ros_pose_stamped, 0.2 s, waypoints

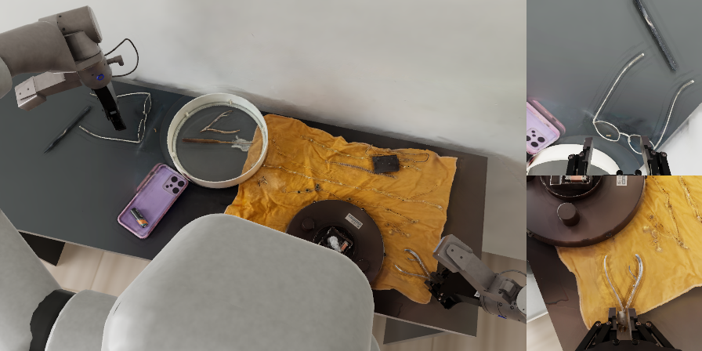R 263 -305 25, 21 45 -87, 91 -42 0, 14. L 427 407 98, 0 0 -100, 82 57 0, 58. Camera 19 -18 1023, 35 9 -93, 25 -97 0
right_pose: {position: {x: 0.2635, y: -0.3052, z: 0.0252}, orientation: {x: -0.815, y: -0.518, z: -0.218, w: 0.139}}
right_gripper: {position: 0.0135}
left_pose: {position: {x: 0.4271, y: 0.4072, z: 0.0976}, orientation: {x: -0.463, y: -0.886, z: -0.001, w: 0.002}}
left_gripper: {position: 0.0579}

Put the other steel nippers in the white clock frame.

right_pose: {position: {x: 0.2625, y: -0.3051, z: 0.0612}, orientation: {x: -0.813, y: -0.521, z: -0.219, w: 0.140}}
right_gripper: {position: 0.0000}
left_pose: {position: {x: 0.4272, y: 0.4069, z: 0.0977}, orientation: {x: -0.464, y: -0.886, z: 0.000, w: 0.002}}
left_gripper: {position: 0.0594}
